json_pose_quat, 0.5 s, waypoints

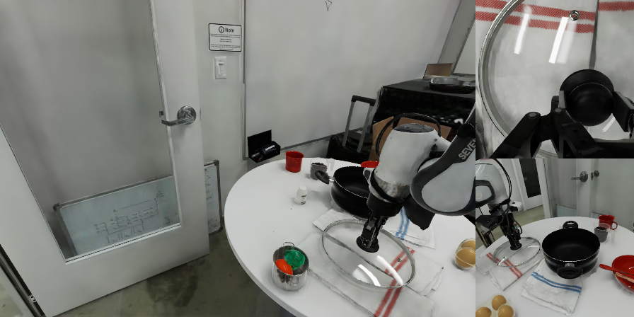R 501 116 75, 0 -1 -100, -11 99 -1, 46. Camera 329 711 578, 72 -52 -45, -58 -81 1
{"arm": {"position": [0.501, 0.116, 0.075], "rotation": [0.001, -0.053, 0.999, -0.006], "gripper": 0.046}}

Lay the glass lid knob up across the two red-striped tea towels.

{"arm": {"position": [0.499, 0.121, 0.056], "rotation": [0.000, -0.051, 0.999, 0.002], "gripper": 0.005}}
